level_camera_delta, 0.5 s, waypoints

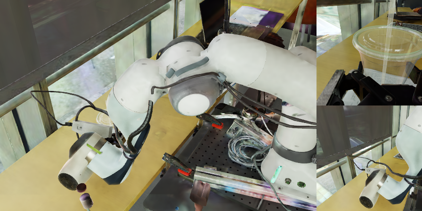R -172 872 968, 25 21 94, 97 -1 -25, 81. Camera 936, 0 62 78, 100 0 0

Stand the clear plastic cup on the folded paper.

R499498500499499500499
